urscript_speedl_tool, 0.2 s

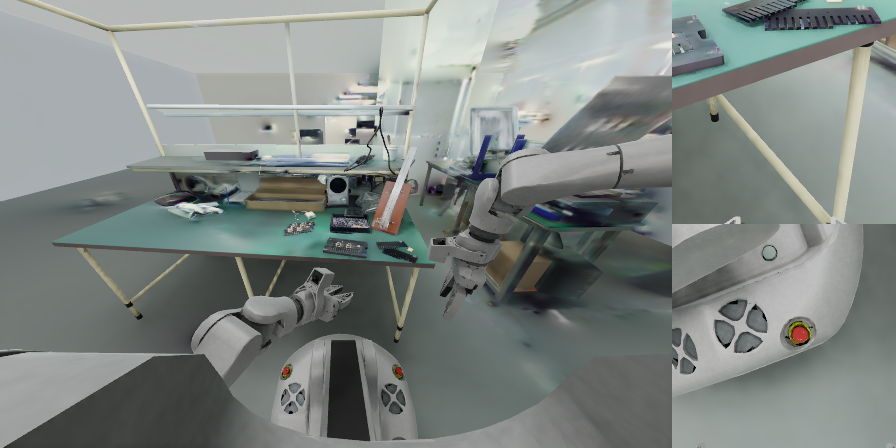R 321 480 363, -6 100 0, 36 3 93, 73. L 28 515 434, 52 54 66, 79 0 -62, 35. Base. Camera 582, 0 50 87, 100 0 0

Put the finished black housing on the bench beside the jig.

speedl(in_tool([0.000, 0.000, 0.000, 0.00, 0.00, 0.00]), a=5) # right
rq_move(99) # right
speedl(in_tool([0.000, 0.000, 0.000, 0.00, 0.00, 0.00]), a=5) # left
rq_move(179) # left
set_base([0.046, -0.017, 0.07])
